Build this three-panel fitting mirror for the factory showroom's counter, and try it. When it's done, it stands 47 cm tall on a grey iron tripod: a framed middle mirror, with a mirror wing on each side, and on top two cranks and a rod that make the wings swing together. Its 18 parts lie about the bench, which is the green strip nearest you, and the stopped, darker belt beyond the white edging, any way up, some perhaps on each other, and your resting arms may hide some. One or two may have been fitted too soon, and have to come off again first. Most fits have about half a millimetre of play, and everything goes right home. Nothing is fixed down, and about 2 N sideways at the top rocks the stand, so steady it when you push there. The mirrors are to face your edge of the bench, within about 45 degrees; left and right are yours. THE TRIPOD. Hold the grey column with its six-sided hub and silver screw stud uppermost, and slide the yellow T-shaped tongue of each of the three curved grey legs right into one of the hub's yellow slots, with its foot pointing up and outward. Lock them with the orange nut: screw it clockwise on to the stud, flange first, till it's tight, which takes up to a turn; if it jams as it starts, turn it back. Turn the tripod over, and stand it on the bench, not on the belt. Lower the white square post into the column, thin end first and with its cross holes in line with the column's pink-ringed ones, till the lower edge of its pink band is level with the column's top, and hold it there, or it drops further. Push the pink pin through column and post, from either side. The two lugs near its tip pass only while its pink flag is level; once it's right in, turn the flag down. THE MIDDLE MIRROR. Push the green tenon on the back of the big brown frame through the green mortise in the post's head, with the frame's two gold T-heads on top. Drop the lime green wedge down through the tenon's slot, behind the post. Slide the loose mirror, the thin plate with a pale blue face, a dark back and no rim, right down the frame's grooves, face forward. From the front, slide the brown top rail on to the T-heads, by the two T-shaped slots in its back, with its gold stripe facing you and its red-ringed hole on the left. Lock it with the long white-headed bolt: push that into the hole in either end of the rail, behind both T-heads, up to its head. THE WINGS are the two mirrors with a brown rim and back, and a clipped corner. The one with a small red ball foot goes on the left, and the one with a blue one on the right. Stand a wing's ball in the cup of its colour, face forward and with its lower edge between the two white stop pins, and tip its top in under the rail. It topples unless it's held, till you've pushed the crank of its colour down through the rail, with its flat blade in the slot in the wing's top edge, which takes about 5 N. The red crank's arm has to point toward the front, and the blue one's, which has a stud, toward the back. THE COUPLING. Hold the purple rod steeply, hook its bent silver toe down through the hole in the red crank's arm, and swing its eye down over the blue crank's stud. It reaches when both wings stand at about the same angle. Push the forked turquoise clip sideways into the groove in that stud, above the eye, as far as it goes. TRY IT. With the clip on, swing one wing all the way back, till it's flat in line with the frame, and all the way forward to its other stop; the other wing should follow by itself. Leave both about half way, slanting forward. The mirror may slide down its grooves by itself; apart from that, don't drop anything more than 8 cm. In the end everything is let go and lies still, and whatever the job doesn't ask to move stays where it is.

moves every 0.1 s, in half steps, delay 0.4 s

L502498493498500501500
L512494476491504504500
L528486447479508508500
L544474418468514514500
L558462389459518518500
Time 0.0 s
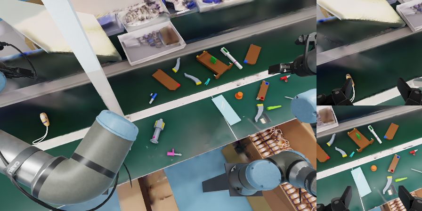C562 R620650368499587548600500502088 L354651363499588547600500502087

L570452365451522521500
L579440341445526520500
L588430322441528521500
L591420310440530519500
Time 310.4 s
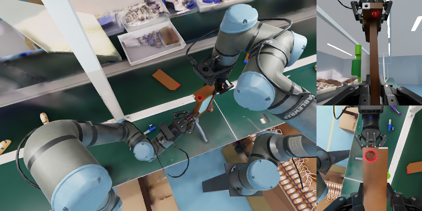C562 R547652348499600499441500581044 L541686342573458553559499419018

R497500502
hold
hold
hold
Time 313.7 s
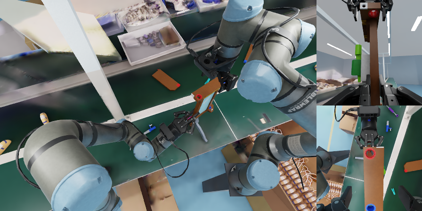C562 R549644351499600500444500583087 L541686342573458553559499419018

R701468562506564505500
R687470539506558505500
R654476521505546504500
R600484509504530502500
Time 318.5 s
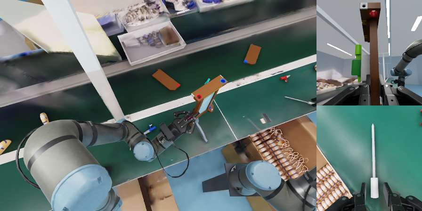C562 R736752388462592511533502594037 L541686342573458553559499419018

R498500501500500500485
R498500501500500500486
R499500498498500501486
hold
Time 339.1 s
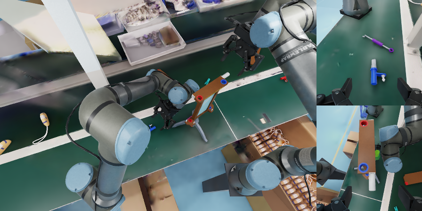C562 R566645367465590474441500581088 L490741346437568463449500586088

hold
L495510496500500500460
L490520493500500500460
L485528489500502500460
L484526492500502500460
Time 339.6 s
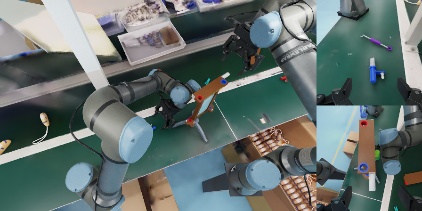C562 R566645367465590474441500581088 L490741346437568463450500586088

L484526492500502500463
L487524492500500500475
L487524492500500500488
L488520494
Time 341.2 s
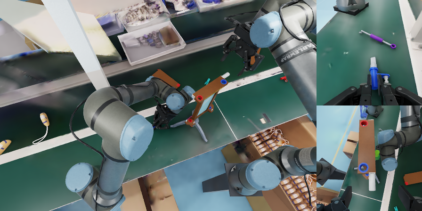C562 R566645367465590474441500581088 L486750343437568464450500587015

L500476500
L500466500
L500464500
L500464500
L501476502
L501488502
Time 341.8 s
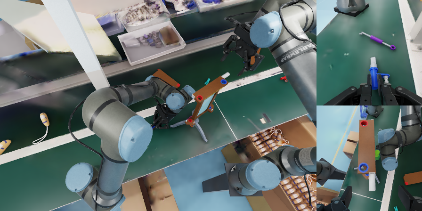C562 R566645367465590474441500581088 L486747343437568464450500587015

hold
hold
hold
R500500500515462511500
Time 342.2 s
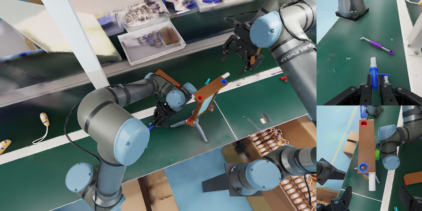C562 R566645367465590474441500581088 L486743343437568464450500587015

R500500500531424522500
R500502500541394529500
R500502500541396529500
R500502500541396529500
R500500500541396529500
R499500498541394529500
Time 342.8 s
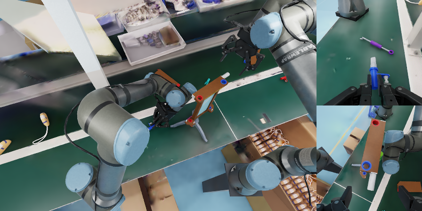C562 R566645367464590475417482553088 L486743342437568464450500587015

R500500500541394529500
R500500500541394529500
R500500500541396529500
R500500500541396529500
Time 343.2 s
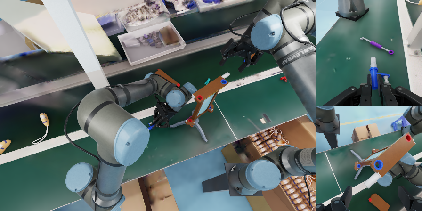C562 R566645367465590474409460485088 L486743342437568464450500587015

R500500500542394531500
R500500500542394531500
R500502500541394529500
R500502500541396529500
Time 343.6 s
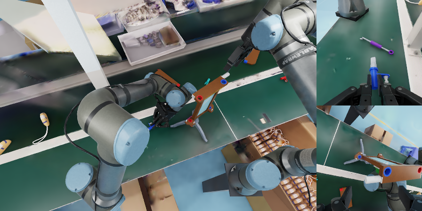C562 R566645366465590475448459425088 L486743342437568464450500587015

R500502500541394529500
R500500500526432518500
R500500500510470507500
hold
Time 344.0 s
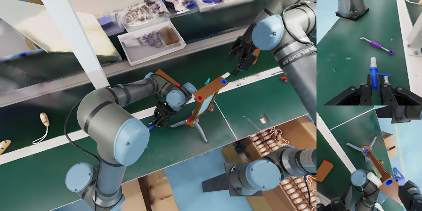C562 R566645366465590475515479403088 L486743343437568464450500587015

hold
hold
R499506513503500500500
R504516546509496499500
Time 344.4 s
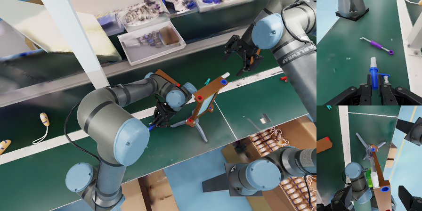C562 R566645366465590475544492410088 L486743343437568464450500587015

R510534599519492499500
R524556651525486497500
R539578697532482494500
R560600731537478490500
R586622757542476487500
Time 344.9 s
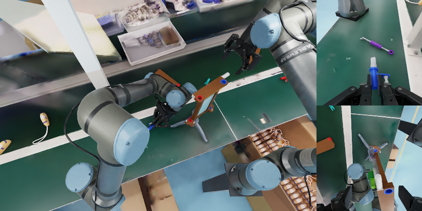C562 R567647374466591478546496411088 L486743343437568464450500587015

R615644770543474481500
R583598675527482486500
R602610673527482483500
R633632685529480479500
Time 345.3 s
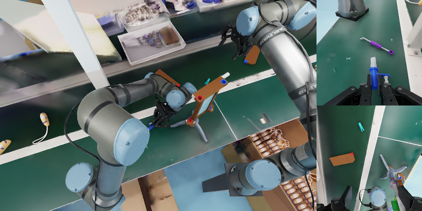C562 R576663413472596495557513419088 L486743343437568464450500587015

R621622666527482480500
R634628647522482476500
R658642645524482472500
R645630627520484476500
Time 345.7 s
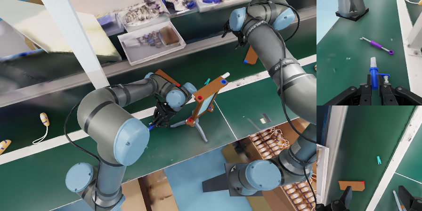C562 R596685449482598512568521430088 L486743343437568464450500587015

R647628603517486475500
R662636593514486472500
R645624580513488473500
R633612557510490476500
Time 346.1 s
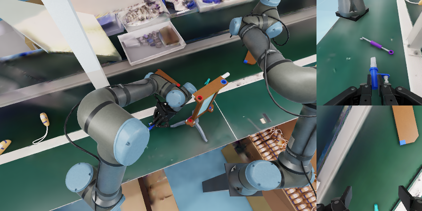C562 R623710476496597525579519442088 L486743343437568464450500587015

R629608545510490476500
R663634547509488471500
R626604527506492478500
R577564513502494486500
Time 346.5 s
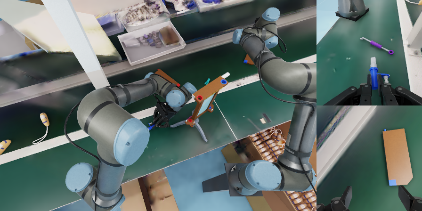C562 R645729488507594532585511449088 L486743343437568464450500587015

R534530505502498493500
R508508501
hold
hold
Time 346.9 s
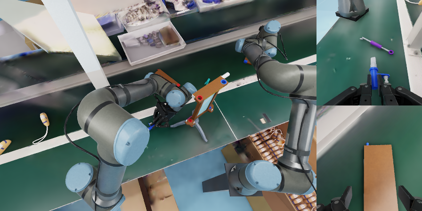C562 R670749495519591538589501454088 L486743343437568464450500587014

hold
R504514502
R505524506
R506530508
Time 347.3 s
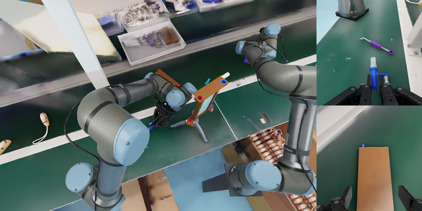C562 R670749495519590538589500454088 L486743343437568464450500587014

R503526508
R505526506
R503526508
R503524508
R503522508
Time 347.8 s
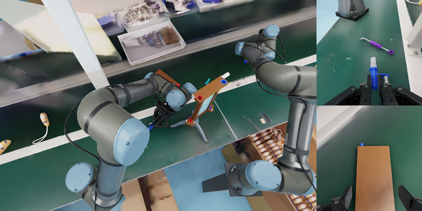C562 R671754496520590538589500454088 L486743343437568464450500587014

R502520506
R501512504500500500460
R500504503500500500460
R500500503500500500460
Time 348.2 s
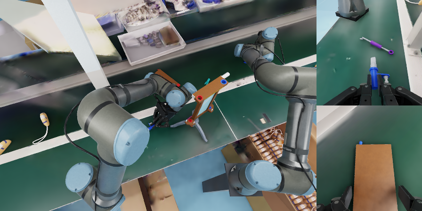C562 R672758497520590538589500454088 L486743343437568464450500587014

R498502501500500500460
R500500500500500500460
R500500500500500500460
hold
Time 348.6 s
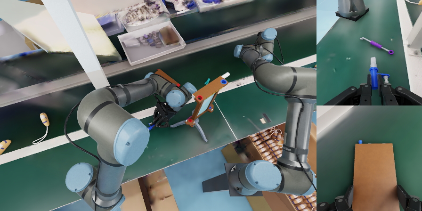C562 R672759498520590538589500454080 L486743343437568464450500587014

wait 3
R500488500
R500476500
R500464500
R500458503
R500458503
R500470503
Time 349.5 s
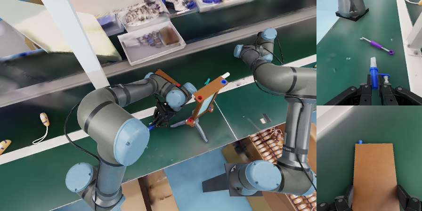C562 R672759497520591537589500454080 L486743343437568464450500587014

R500482503
R498492501
R498492501
R498494501
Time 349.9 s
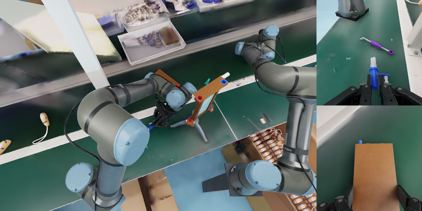C562 R672753497520591537589500454080 L486743343437568464450500587014

hold
hold
hold
R496496498498498501490
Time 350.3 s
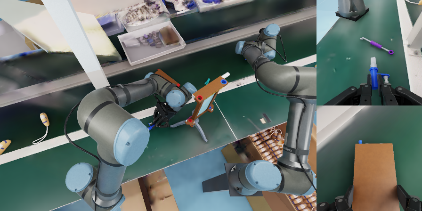C562 R672752498520591538589500454080 L486743343437568464450500587014

R483488487495496504490
R464474472490494507490
R443458452484492512490
R425446434479488515490
R410434414474486519490
R397422392470486520490
R389410371466486522490
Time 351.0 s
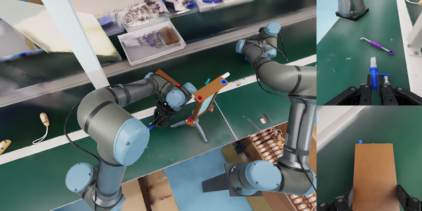C562 R667748494515593534590501457080 L486743343437568464450500587014

R379402348463484524490
R378394326463484527490
R376386306461486528490
R380380291458488528490
